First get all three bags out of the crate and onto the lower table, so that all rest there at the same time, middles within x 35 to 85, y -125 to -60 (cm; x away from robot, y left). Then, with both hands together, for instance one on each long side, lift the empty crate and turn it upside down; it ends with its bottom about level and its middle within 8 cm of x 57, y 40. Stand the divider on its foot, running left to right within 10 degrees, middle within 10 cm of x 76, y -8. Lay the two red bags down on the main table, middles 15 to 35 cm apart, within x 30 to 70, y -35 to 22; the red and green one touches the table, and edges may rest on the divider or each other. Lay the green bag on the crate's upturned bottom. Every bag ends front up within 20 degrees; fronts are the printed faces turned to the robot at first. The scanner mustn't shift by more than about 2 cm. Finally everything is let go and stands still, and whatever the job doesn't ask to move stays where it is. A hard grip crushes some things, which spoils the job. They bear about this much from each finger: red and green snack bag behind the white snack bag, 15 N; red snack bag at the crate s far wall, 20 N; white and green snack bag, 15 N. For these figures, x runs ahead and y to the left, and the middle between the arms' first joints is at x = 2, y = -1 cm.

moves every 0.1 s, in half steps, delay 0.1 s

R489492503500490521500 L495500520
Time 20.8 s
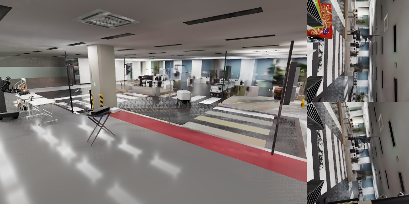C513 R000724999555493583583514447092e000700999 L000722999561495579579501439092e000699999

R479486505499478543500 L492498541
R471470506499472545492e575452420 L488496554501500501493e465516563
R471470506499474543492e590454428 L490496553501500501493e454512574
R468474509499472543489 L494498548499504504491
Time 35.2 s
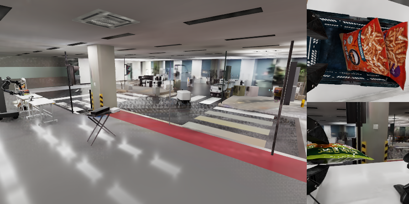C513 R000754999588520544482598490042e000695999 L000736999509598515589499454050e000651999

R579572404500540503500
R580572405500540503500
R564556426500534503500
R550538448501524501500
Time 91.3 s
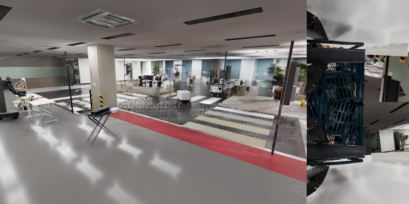C513 R000774999461506592489599489046e000710999 L000775999597508479511401512046e000691999

R506520497482500511490 L505506507486500509490
R504518496486502509490 L506504508489500509490
R504514493493500505514 L505500507496498504514
R503508494497500500508 L503496506500498500508
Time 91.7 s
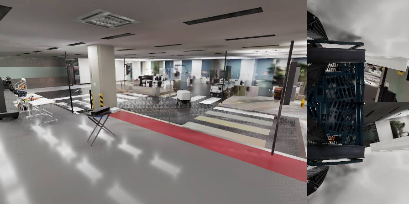C513 R000776999461513591481596479046e000710999 L000777999597514478519404522046e000692999

R501506496499500499507 L502496507499498499506
L502498504
R501502496
hold
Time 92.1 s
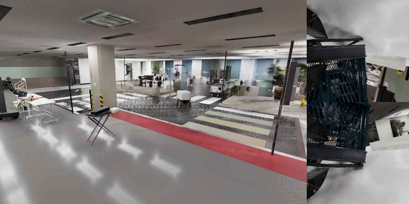C513 R000777999460513591482596478054e000710999 L000777999597514479519404523053e000692999

hold
R507500495 L495500506
R511500491 L489500509
R516502485 L482500514
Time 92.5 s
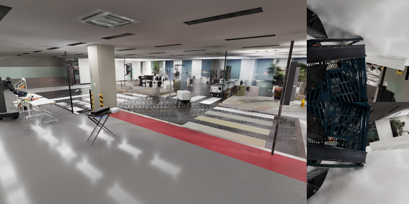C513 R000777999461513591481596478054e000710999 L000776999597513479518404523053e000692999

R519502482 L479500514
R520500481 L480496517
R519496479 L481490515
R512496487 L489492509
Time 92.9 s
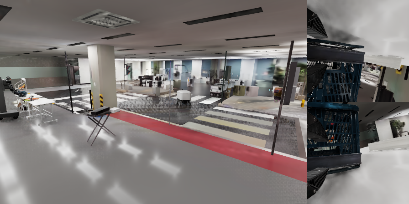C513 R000776999461513591482596478054e000709999 L000776999597514479518404523053e000692999

R503500494 L496496504
R497502497
R497504497
R497504497
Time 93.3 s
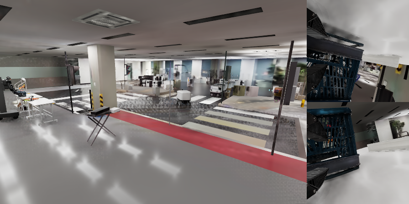C513 R000776999461513591482596478054e000708999 L000775999597514479518404523053e000692999

R497504497
R497504497
R499502499
hold
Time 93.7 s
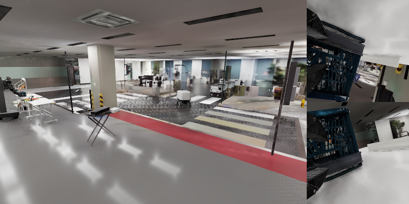C513 R000776999461513591482596478054e000708999 L000775999597514479518404523053e000690999

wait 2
R495464493 L487450502503502500504
R495464493 L487442502
R495442487 L486402509
R504408463497508497506 L495376485524524500506
R515376438497516494506 L490350491550544502505
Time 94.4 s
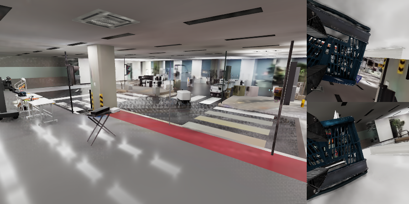C513 R000763999463515592481595477055e000703999 L000760999594520472524404513058e000674999

R526388415495526490507 L520340481555552499508
R538400408492536488500 L527346468555552502506
R557438392489540488505 L561384445557552500508
R574466386489538488500 L594424423557554500506
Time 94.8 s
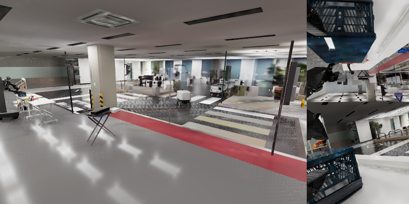C513 R000744999487521597483596477062e000689999 L000733999578540452523410464066e000655999

R589488384487540488505 L610462403555556502508
R594494385488542486500e413450453 L614482407557556503506e568520538
R595496386489542488505e413460467 L614492404555554504508e596532546
R595494386489542488500 L616492405554554503505
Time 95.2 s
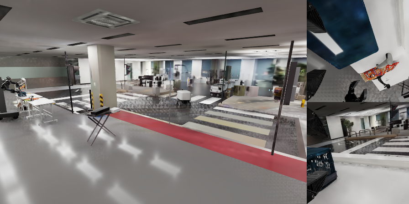C513 R000743999514529595483595473066e000678999 L000730999557562446508431428074e000654999

R596492388491542486505 L612494407555554504505
R594494388491540486500 L613492411557554503500
R594498388489540488500 L609502410555554504500
R595502384488542486500 L608512411554554506500e718486477
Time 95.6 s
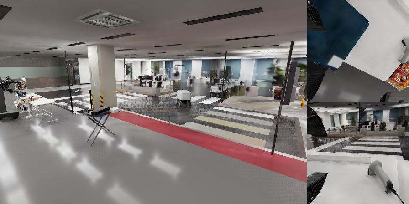C513 R000742999543533584484594472071e000673999 L000731999534585459477466409079e000657999

R587526387488542486500 L597540420556554507500e713482444
R580548389489542488500 L594564426556552507500
R567570399492542488500 L565566446544540508500
R555588407492540488500 L542554463533528505500
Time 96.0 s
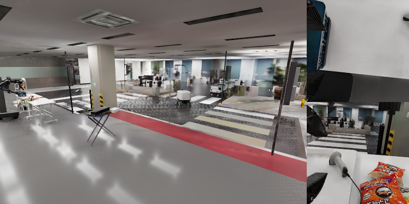C513 R000751999572533560484593468071e000679999 L000742999519598488441502420079e000653999

R550600413491540489500e503566541 L519530491517512502500e546478464
R550600413491542489500e518570546 L503508494e515474489
R537580436494532492500 L501500514
R526562456495522493500
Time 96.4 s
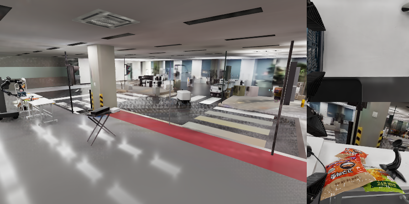C513 R000770999588531536482592466071e000690999 L000745999517598495436507423079e000650999

R517528478498512496500
R507508495e509504502
Re507496495
R502498504
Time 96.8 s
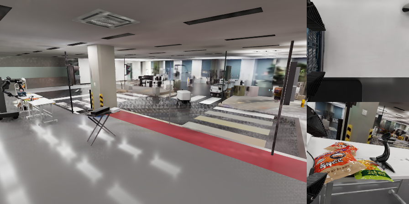C513 R000774999590530531481592467071e000695999 L000745999517598495437507423079e000650999

hold
R501496501
hold
hold
hold
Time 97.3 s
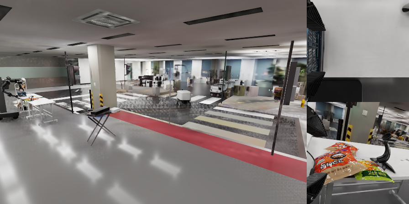C513 R000774999590529531482592467071e000696999 L000745999517598495437507423079e000650999

hold
R522532493482504487500 L497516503
R543562485465508476500 L493532505
R544584505482506478500 L489544503
R541588518502502483500 L490546502
R551568522502502491500e596546585 L490544505
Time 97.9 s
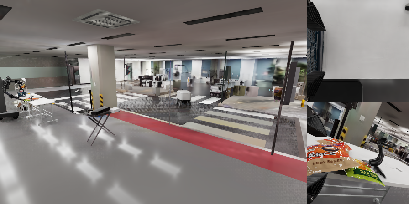C513 R000785999595518525495589455071e000706999 L000751999518598495437508423079e000653999

R564542525500502497500 L488544508
R565518529 L488534508
R558514526 L488526508
R543506518500500500495 L493512505
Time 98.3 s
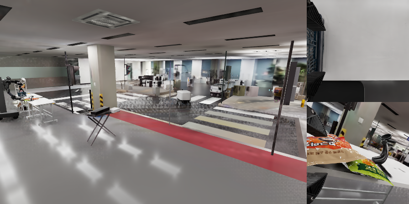C513 R000793999596515524497589455071e000712999 L000759999518598495437507423079e000657999

R530502514500500500495 L496506499
R513504506500500500491
R503502503501500501493
hold
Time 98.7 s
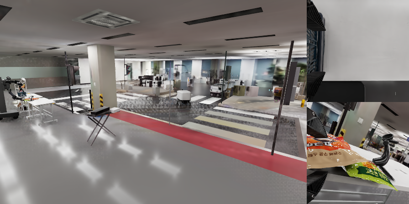C513 R000793999596515524498589455065e000712999 L000760999517598495437507423079e000657999

hold
hold
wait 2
R501502499500500500495 L493502507
R501500499500500500495 L485506513
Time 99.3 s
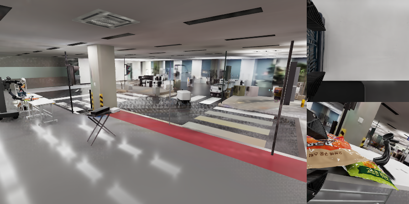C513 R000794999596515525497590456061e000712999 L000760999517598495437507423079e000657999

R501498501500500500490 L449504508501516501500
R501498501500500500490 L418502495500530500500
R499500499499500499490 L364500501500550503500e415474561
R499502499499500499490 L325500506500566503500e391454569
